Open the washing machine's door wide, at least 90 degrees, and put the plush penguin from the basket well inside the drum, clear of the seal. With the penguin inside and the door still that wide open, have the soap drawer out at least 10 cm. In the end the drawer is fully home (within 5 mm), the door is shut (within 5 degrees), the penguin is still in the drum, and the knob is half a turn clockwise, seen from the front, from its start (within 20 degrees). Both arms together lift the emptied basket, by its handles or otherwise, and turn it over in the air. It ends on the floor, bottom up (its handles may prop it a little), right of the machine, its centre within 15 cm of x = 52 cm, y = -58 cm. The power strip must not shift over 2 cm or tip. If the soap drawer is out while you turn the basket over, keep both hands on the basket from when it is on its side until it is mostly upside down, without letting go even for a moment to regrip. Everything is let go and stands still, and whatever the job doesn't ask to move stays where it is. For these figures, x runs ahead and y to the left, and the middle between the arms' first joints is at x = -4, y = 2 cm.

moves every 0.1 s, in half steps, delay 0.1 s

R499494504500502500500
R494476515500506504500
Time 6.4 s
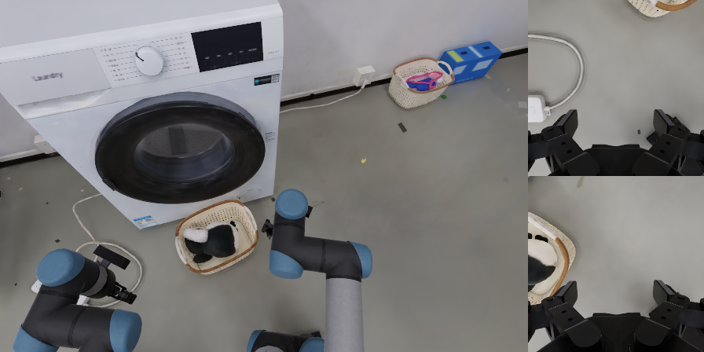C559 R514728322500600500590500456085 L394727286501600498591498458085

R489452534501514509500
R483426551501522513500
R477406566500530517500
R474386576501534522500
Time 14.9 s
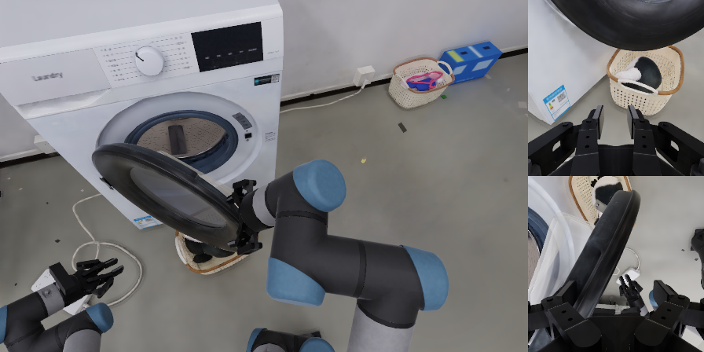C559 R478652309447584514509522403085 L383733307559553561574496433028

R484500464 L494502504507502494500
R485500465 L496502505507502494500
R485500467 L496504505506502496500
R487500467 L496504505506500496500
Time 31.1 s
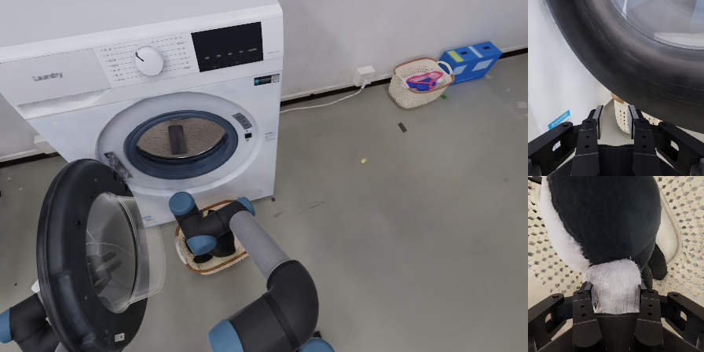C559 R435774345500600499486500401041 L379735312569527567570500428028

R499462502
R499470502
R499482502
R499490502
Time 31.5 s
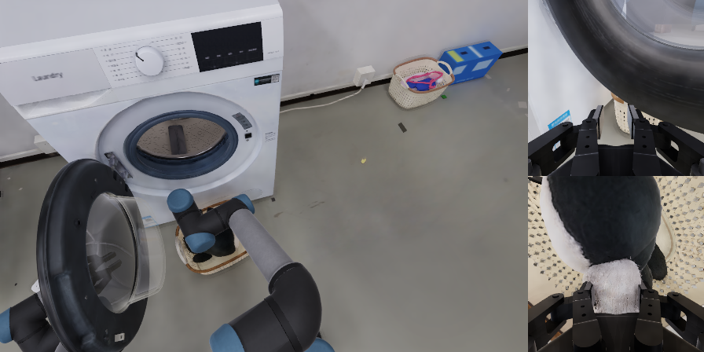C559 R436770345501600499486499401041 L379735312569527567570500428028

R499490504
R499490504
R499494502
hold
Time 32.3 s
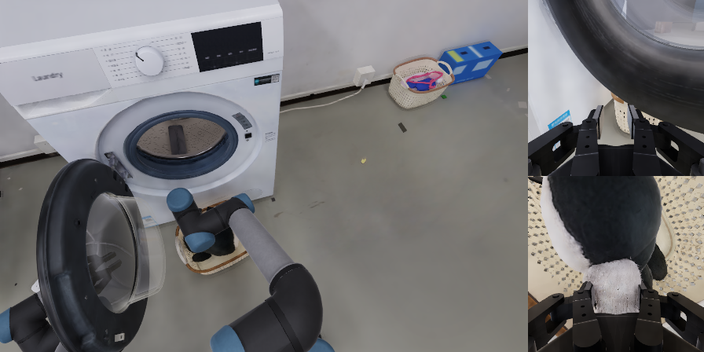C559 R435767345501600499486499401041 L379735312569527567570500428028

R498306506
R505308493
R506360489
R505432493
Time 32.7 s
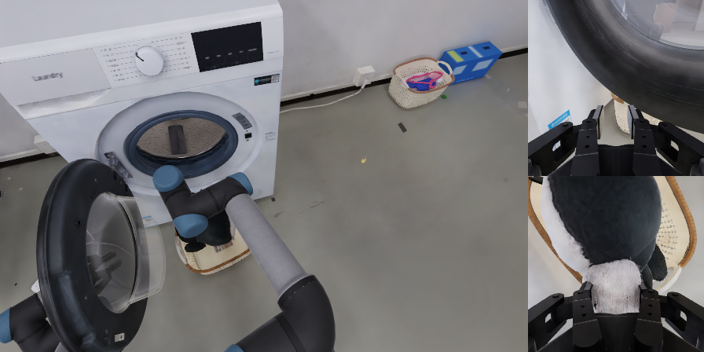C559 R435736346500600499486499401041 L379735312569527567570500428028

R501482498
hold
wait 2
R501500503504498501490
R504496508511496504490
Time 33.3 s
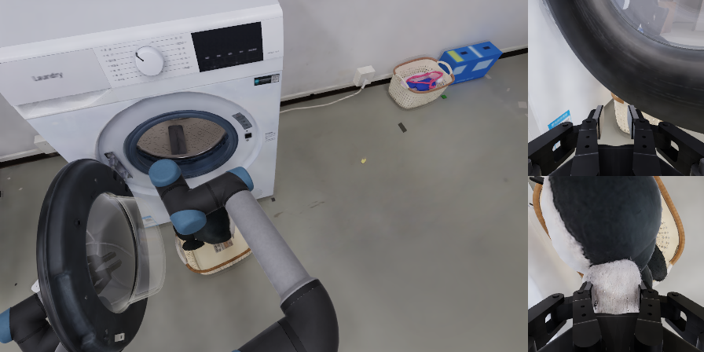C559 R436731345500600500486500401041 L379735312569527567570500428028

R509490516523490506490
R515480523533486508490
R520472527541484509490
R525464524548484509490
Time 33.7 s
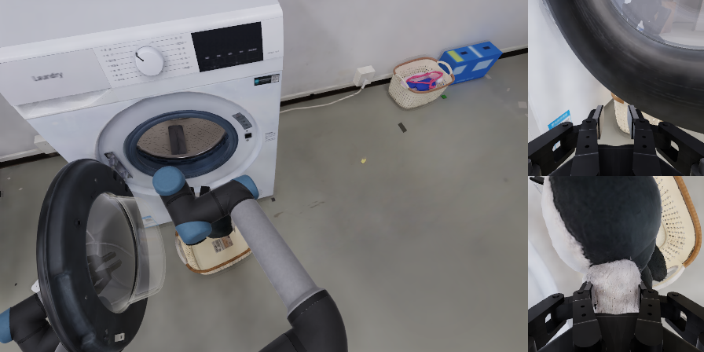C559 R437728348495599515492514401041 L379735312569527567570500428028

R531458520552484509490
R537452514555484508490
R540448506553486507490
R540450500547490505490
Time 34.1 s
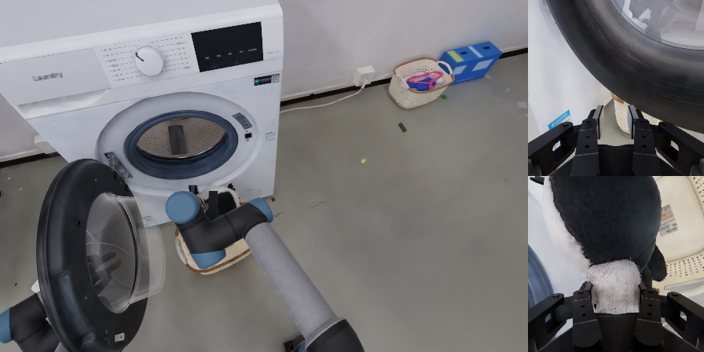C559 R442720351487589545500545411041 L379735312569527567570500428028

R538456495542492503490
R533466493532496501490
R524480494522498499490
R511492498509500499490
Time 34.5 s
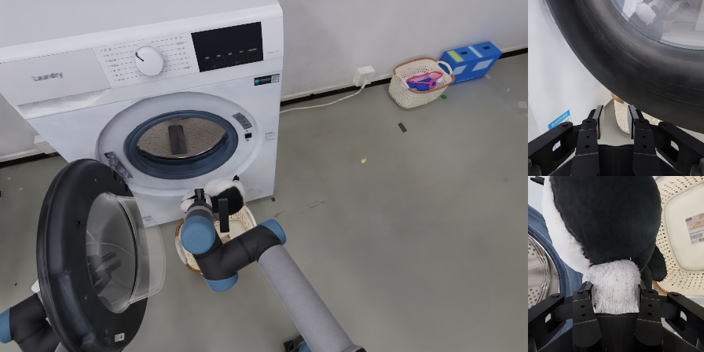C559 R448712350482575564503565424041 L379735312569527567570500428028

R504500500
hold
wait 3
R497496501504498500490
R491482501513492500490
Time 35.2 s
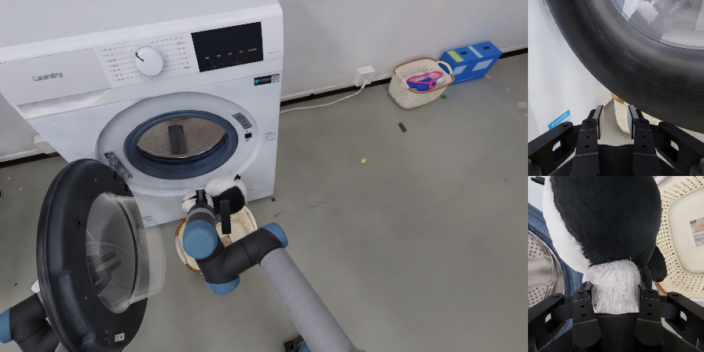C559 R449711350482573566503568426041 L379735312569527567570500428028

R480460501528486500490
R472438496540480500490
R468422488549480499490
R473414479553480501490
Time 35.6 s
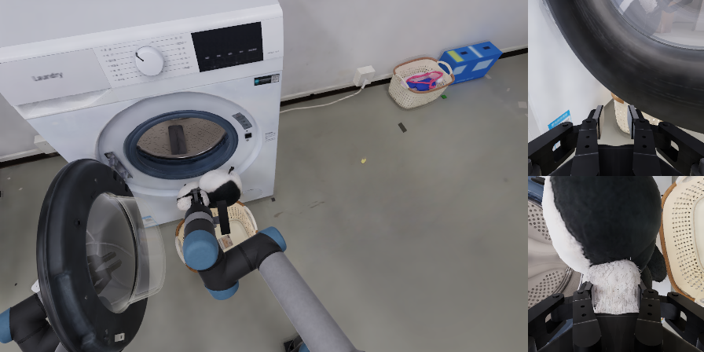C559 R446703350476560577509580440041 L379735312569527567570500428028

R479412471553482501490
R487420465549484499490
R492436465539488499490
R496460475526494499490
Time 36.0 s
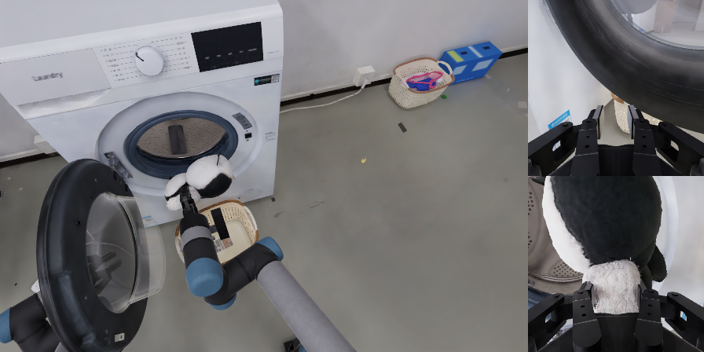C559 R442688346467533588514594470041 L379735312569527567570500428028

R499482487511498500490
R500496496
hold
hold
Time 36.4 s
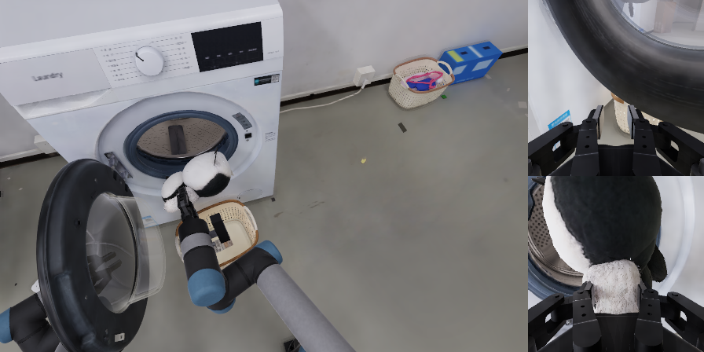C559 R442684343466526590515596477041 L379735312569527567570500428028

hold
R491498512
R473492543500496500490
R449484592500492500490
R431482641500488500490
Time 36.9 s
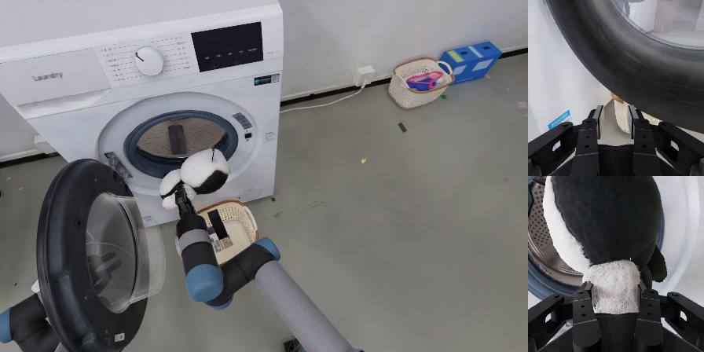C559 R439683348465526590515596478041 L379735312569527567570500428028

R422486680500488500490
R424500709500486500490
R434512723500484500490
R449528722500484500490
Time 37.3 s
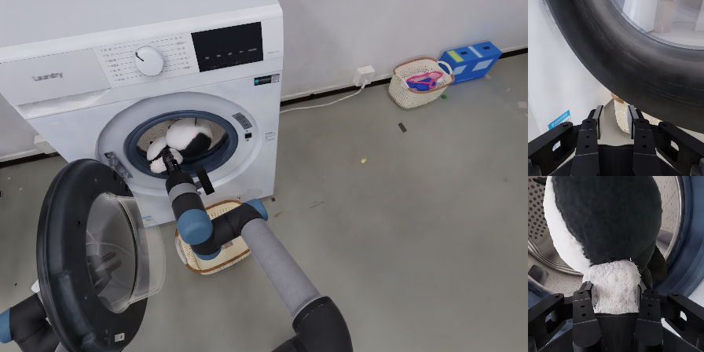C559 R426681379457526587517596479041 L379735312569527567570500428028

R466538707500486500490
R480548680500488500490
R493542640500490500490
R499532589500494500490
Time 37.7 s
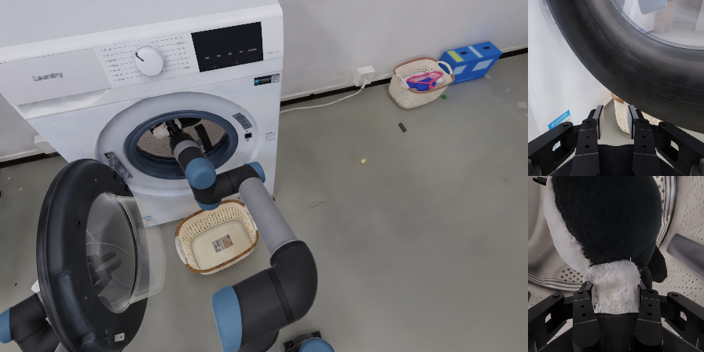C559 R419687414450525583518597481041 L379735312569527567570500428028

R503516544
R503508514
R502504505
R503504503
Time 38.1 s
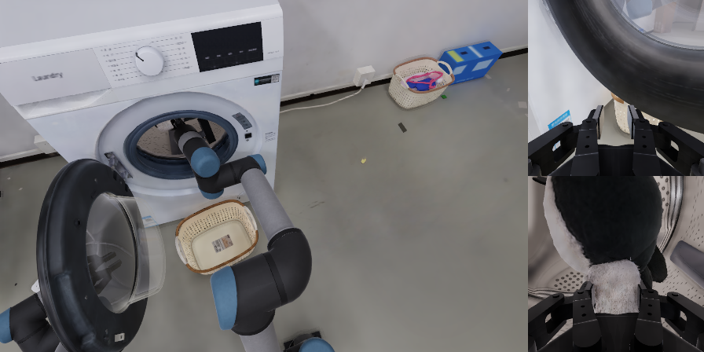C559 R419690422448525582518597482041 L379735312569527567570500428028

R503502503
R503502503
hold
R501514503490504505490
R503526503478508509490
R503526503478508509490
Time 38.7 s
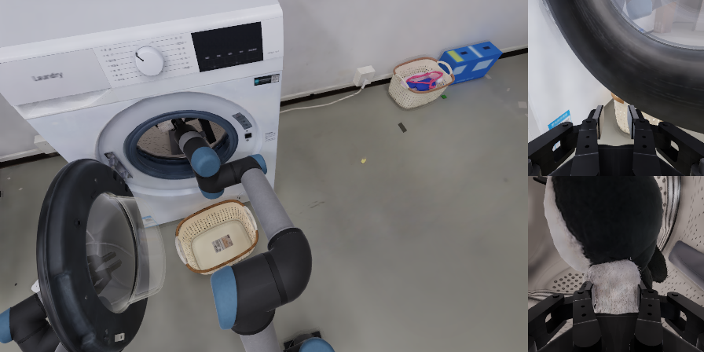C559 R420692423449528581517596478041 L379735312569527567570500428028

R502520501478508509490
R502516501480506508490
R502516501478508509490
R501514498482506508490
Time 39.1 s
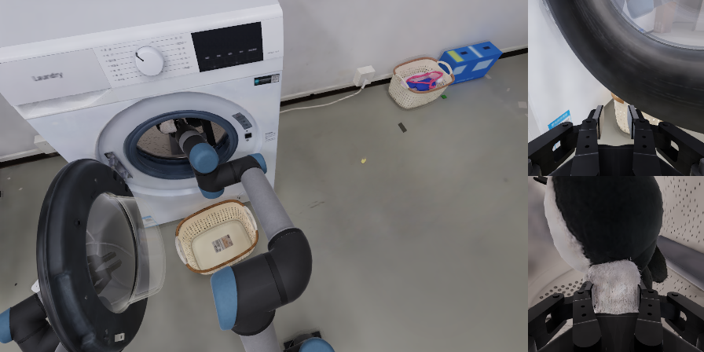C559 R420698424451537579511592463041 L379735312569527567570500428028

R501510498482508508490
R501510498482506508490
R503506499485506507490
R501506496487504506490
